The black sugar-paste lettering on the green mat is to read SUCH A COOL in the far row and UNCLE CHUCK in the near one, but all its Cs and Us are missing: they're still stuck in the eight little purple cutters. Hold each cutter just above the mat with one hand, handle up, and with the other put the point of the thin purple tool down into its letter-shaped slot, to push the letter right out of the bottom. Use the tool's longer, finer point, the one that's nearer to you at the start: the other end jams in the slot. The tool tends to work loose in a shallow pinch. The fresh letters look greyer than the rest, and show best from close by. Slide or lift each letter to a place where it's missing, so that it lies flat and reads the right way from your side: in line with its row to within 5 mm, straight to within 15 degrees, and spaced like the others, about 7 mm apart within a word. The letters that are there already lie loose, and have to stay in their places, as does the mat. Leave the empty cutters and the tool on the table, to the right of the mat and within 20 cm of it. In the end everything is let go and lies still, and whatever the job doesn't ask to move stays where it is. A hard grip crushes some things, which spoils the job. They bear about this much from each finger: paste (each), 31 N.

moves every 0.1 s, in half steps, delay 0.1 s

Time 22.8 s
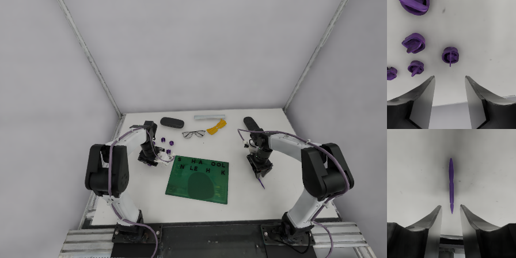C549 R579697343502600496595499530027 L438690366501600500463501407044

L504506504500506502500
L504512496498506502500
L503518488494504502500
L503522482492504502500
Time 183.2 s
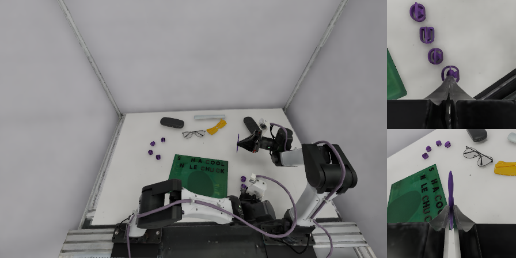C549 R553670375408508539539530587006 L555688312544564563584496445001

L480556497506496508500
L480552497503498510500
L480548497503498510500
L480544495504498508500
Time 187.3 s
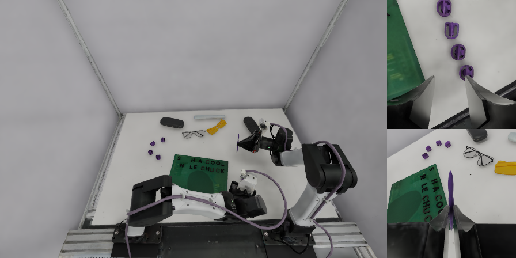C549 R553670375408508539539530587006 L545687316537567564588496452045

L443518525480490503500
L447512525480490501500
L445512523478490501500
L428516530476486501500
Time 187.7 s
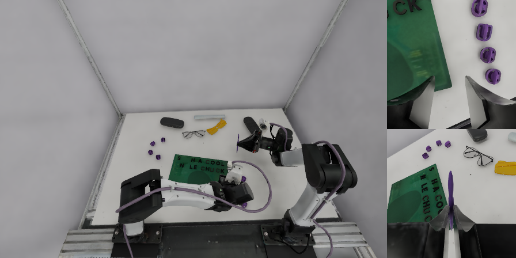C549 R553670375408508539539530587006 L535688323531572562591494460045

L443514523480488501500
L443514525480488501500
L443514521478490501500
L428518528474488503500
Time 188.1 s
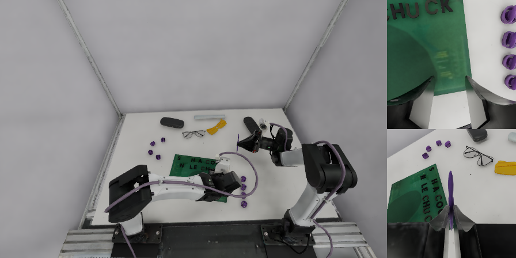C549 R553670375408508539539530587006 L525688329526577559594492468045

L443516523480490503500
L443514523480490501500
L443516519478492501500
L429520524474490503500
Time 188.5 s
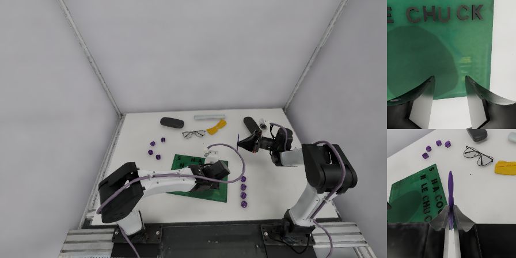C549 R553670375408508539539530587006 L515688335522581555597489478045

L443514521480492503500
L445514519480494503500
L441516517478496503500
L429518524474492503500
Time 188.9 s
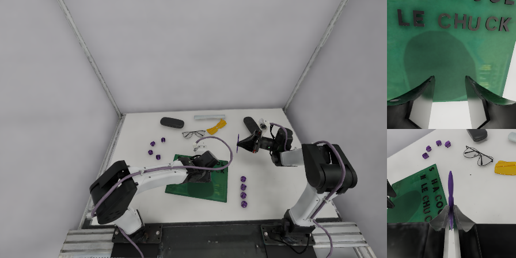C549 R553670375408508539539530587006 L505687340517585551598488488045

L441516521478494503500
L443516517478496503500
L445516515476496501500
L435512525474492499500
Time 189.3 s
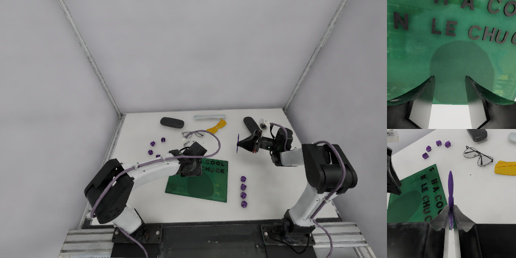C549 R553670375408508539539530587006 L495688346512589545599488497045

L447508523480494499500
L453504524480496499500
L456502528480496497500
L446498539478492495500
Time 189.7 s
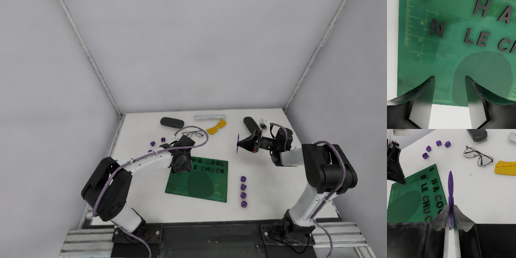C549 R553670375408508539539530587006 L483689350507592538599490507045

L460500538482492495500
L460506534480494497500
L458510532476494497500
L446508541474490497500
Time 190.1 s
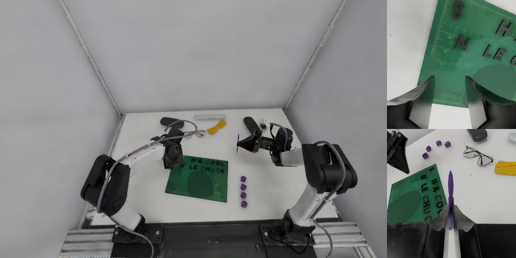C549 R553670375408508539539530587006 L474688356505594533598490516045

L456506536480492497500
L454508532478494497500
L454508528476494497500
L444508541474490495500
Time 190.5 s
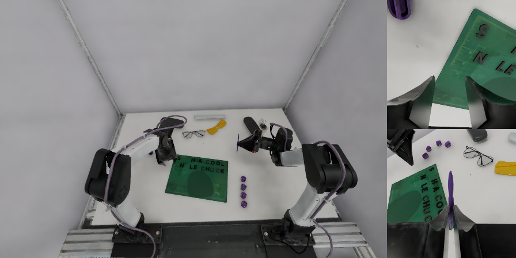C549 R553670375408508539539530587006 L464688362502597526596492526045

L454510532478490495500
L452510528476492495500
L455508526474492495500
L444506537472488493500
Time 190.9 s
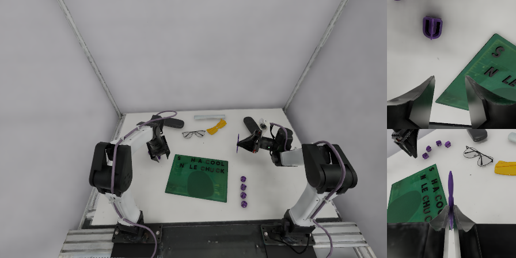C549 R553670375408508539539530587006 L455688367499598518594494535045

L431510546474484493500
L430514544474484493500
L438514545476486493500
L460512532480492493500
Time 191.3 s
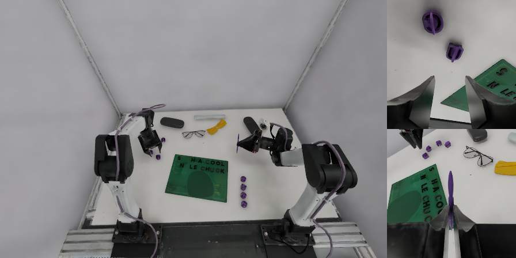C549 R553670375408508539539530587006 L443687376497599510589498545045

L466518532484494491500
L472520531488496491500
L472522539490494491500
L474526537492496492500
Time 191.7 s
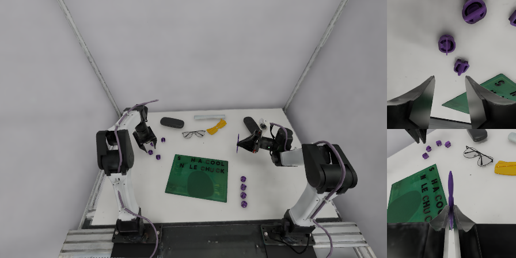C549 R553670375408508539539530587006 L436688383497600507586499551045

L487534519492498492500
L500538506490502491500
L508542500492502492500
L510544499492504492500
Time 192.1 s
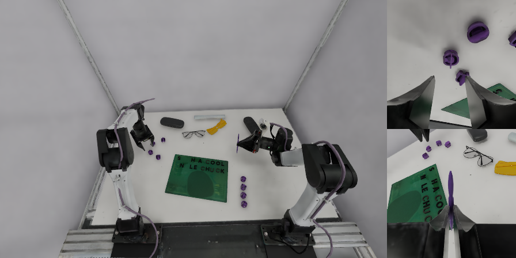C549 R553670375408508539539530587006 L432689386497600506585499553045

L510546497492504492500
L510552495490504491500
L511554491488504491500
L511556491488502491500
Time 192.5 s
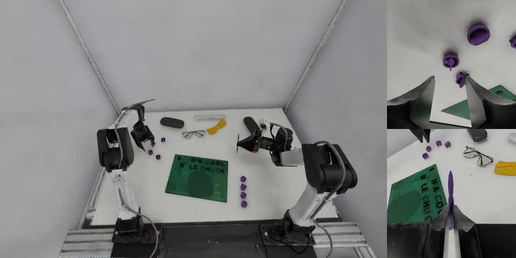C549 R553670375408508539539530587006 L432691386497600506585499553045

L511550491490502491500
L510544493490502491500
L510538497492502492500
L510536499492502492500
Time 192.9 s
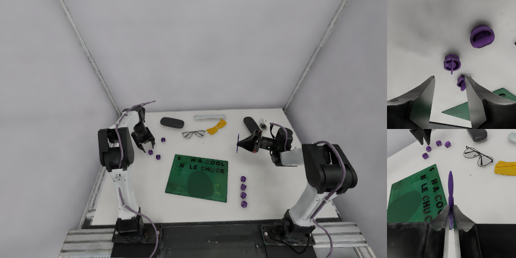C549 R553670375408508539539530587006 L432693385497600504585500553045

L510536497492502492500
L510536497492502492500
L510532497492502492500
L506518498496502494500
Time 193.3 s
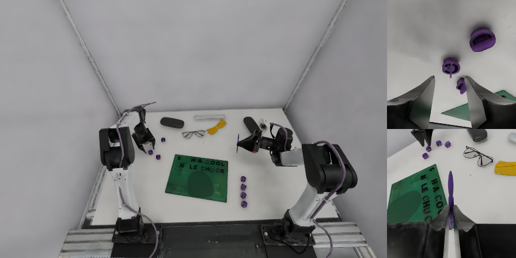C549 R553670375408508539539530587006 L433696385499600502585500553045

L504504500
L500494502
L498494502
L498494500
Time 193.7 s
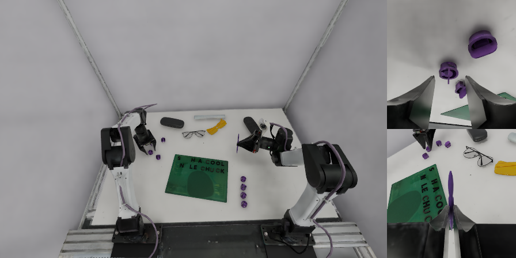C549 R553670375408508539539530587006 L434698385501600501585499552045

L498494500
L498494500
L498494500
L498494500
L498494500
L500494500
L500494500
L500494500
L500494500
L500494500
L500494500
L500494500
L500496500
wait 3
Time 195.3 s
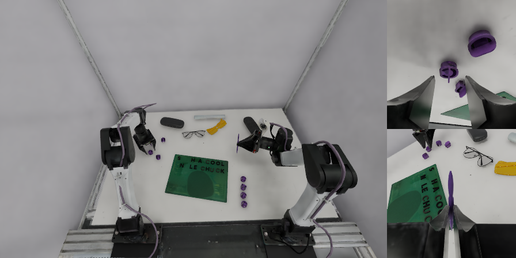C549 R553670375408508539539530587006 L433697385501600502585498552045

hold
L500500498498500500460
L500500498498500500460
L500500498498500500467
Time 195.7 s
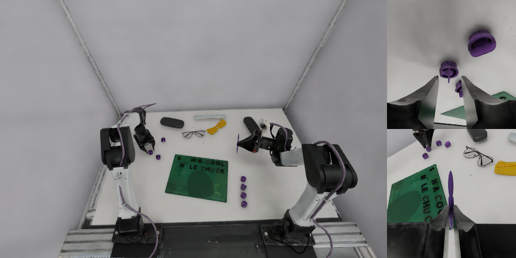C549 R553670375408508539539530587006 L433697385501600502585498552019

hold
hold
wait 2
L500484502
L500466502
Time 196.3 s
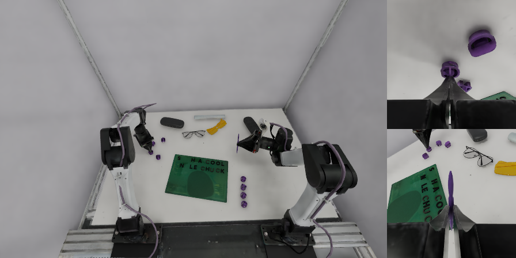C549 R553670375408508539539530587006 L433697385501600501585498552001

L500466502500458500500
L500472508502414500500
L500480508504376498500
L498488506502354498500
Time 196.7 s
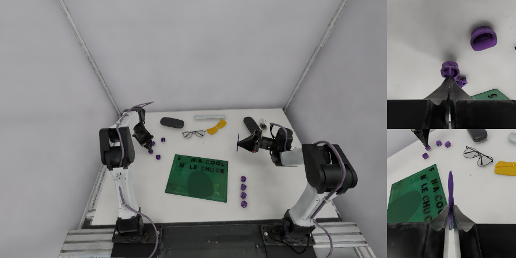C549 R553670375408508539539530587006 L434694385501600500574499567001

L498496504500344498500
L499500512502340498500
L499508512504380498500
L495512512504422500500
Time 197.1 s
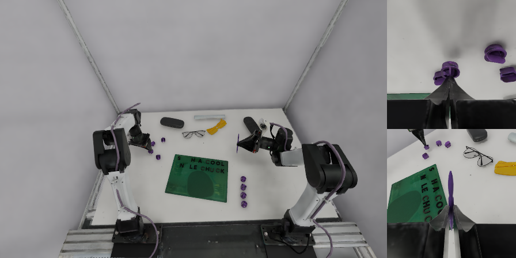C549 R553670375408508539539530587006 L434693382501600499516501599001

L491516512506458500500
L492520508506476500500
L492522500504486500500
L492516500504490500500
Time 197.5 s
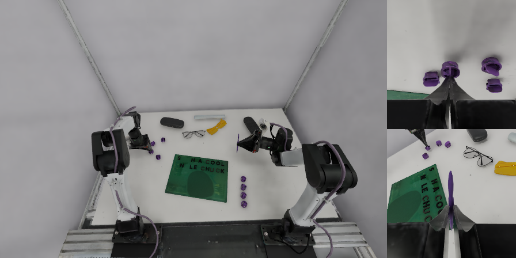C549 R553670375408508539539530587006 L434695382501600499493501600001

L494506506506494500500
L494502508506494500500
L496500506504496500500
L496502504
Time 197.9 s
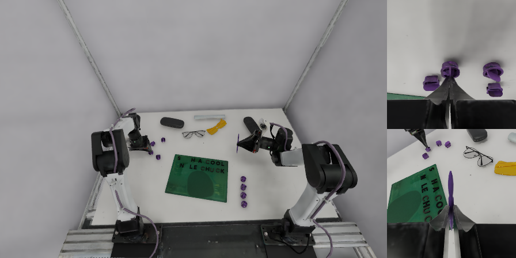C549 R553670375408508539539530587006 L434696382501600500492500600001

L498502502
hold
hold
hold
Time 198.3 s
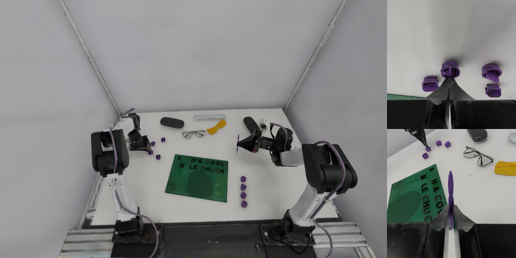C549 R553670375408508539539530587006 L433697382501600500490500600001

L500500502502498500532
L500500500500500500532
L500500500500500500527
hold
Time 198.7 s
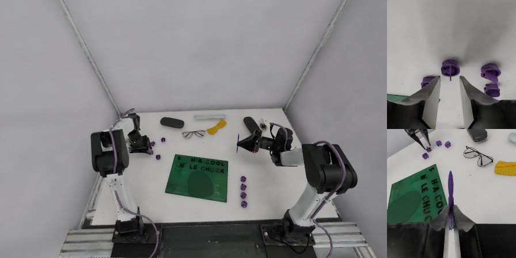C549 R553670375408508539539530587006 L433697382501600501490499599030

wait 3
L500480500
L500460500
L500442502
L500424506
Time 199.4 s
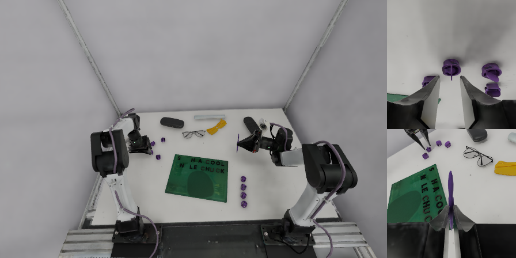C549 R553670375408508539539530587006 L433696382501600501490499599031

L500436506504548502500
L500456502502596502500
L500480496498638504500
L502498492496662506500
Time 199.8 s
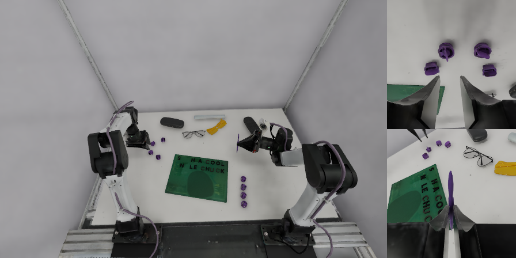C549 R553670375408508539539530587006 L433686384500600505510495599031

L503518486492674508500
L505526482488680507500
L509520486490684507500
L508514494494686506500
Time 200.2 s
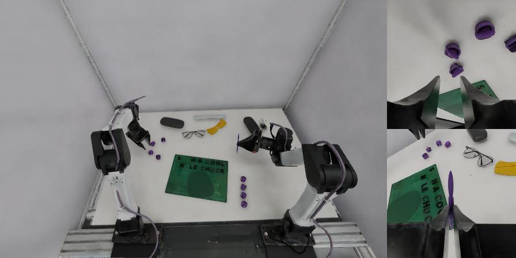C549 R553670375408508539539530587006 L431685384501600505574496567031

L506512496496686506500
L502512498496686508500
L500514502496686508500
L500514504498686508500
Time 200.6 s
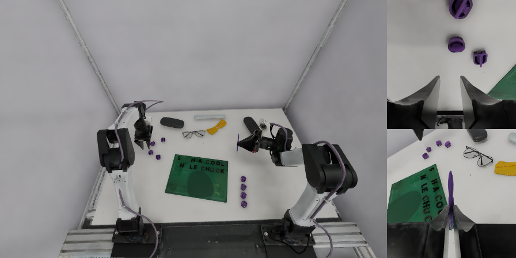C549 R553670375408508539539530587006 L432685384501600504599499490031

L500514502496686508500
L500510500498686508500
L511498515510644493511
L521492525519602477511
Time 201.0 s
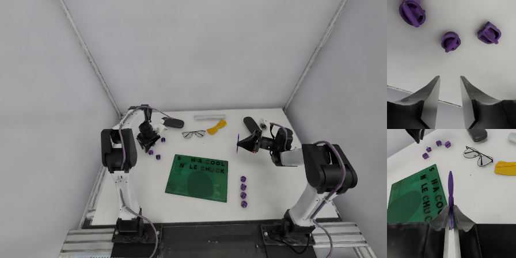C549 R553670375408508539539530587006 L432688382502600498561497420032

L525492527522564463508
L525498519521542453500
L519502511517530451500
L520500509517524449500
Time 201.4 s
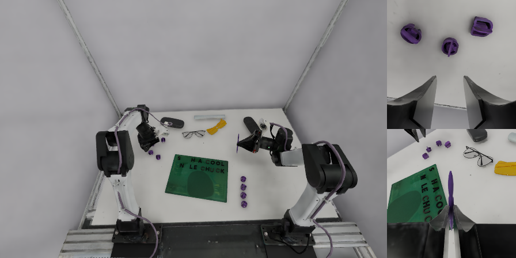C549 R553670375408508539539530587006 L433687384516599503532498405040

L526498509517524447500
L532496508517524445500
L532494506517524445500
L532494504517522445500
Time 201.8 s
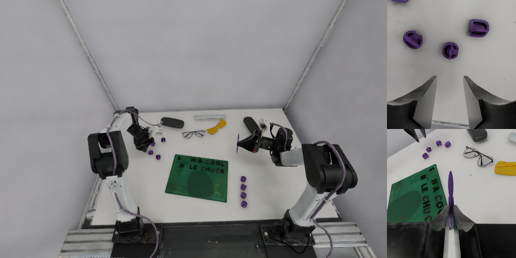C549 R553670375408508539539530587006 L432687384537593507526498403040

L534494500517522443500
L534496498515522443500
L532502498513520443500
L528508495511518445500
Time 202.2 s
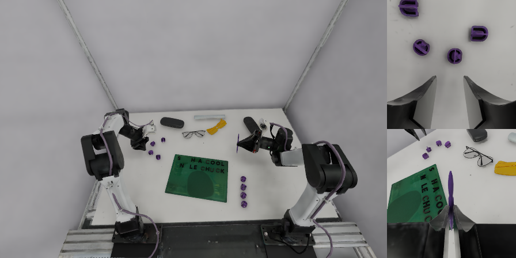C549 R553670375408508539539530587006 L431685385555582513519503402040

L524524499507516452500
L518530507506512458500
L520534507506510468500
L522530509503508476500
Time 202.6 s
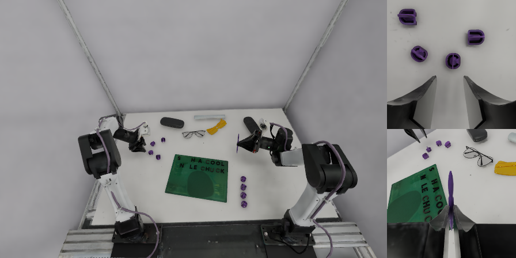C549 R553670375408508539539530587006 L431688385569571513515503401040

L522526507503506482500
L522528507501504486500
L522532505501504486500
L522536499497502486500
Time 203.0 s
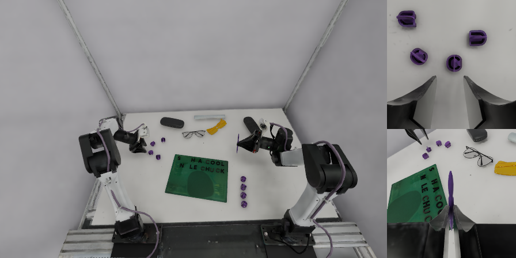C549 R553670375408508539539530587006 L431690385571569513514505401040

L522540495495502486500
L522542491493502486500
L522536493495502486500
L522530493495502486500
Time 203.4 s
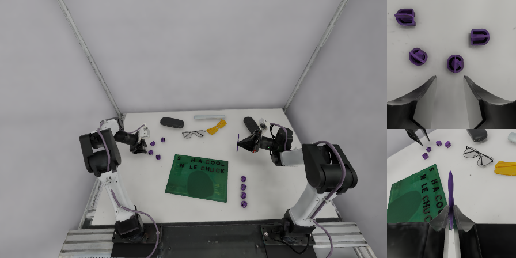C549 R553670375408508539539530587006 L431692385571569513514505401040

L522524495495502486500
L522522495495502486500
L522522495495502486500
L522522495495502486500
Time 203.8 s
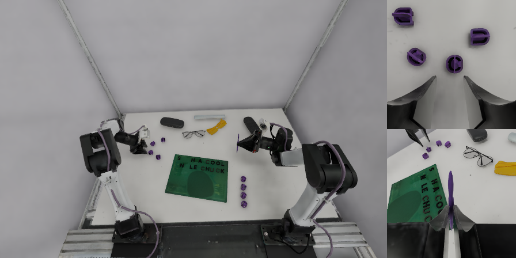C549 R553670375408508539539530587006 L431693385572568513514504401040

L518520495495502488500
L514512497498502492500
L508500498
L504496500
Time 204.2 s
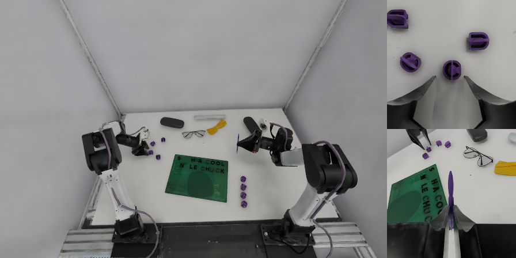C549 R553670375408508539539530587006 L433696385575565511514501401040

L500494500
L500496500
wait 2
L498496502
L498496502
L498496502
L498496502
L498496502
L498496502
L498496502
L498496502
L498496502
L498496502
L498496502
L498496502
L498496500500500502460
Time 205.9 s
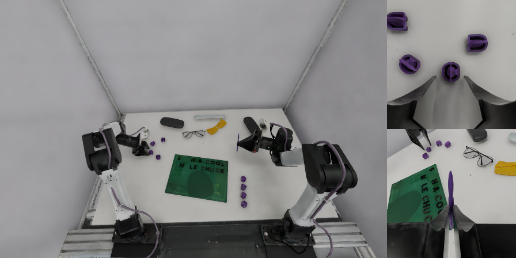C549 R553670375408508539539530587006 L433696385576564511513501401040

L498496500500500502460
L498496502500500502473
hold
hold
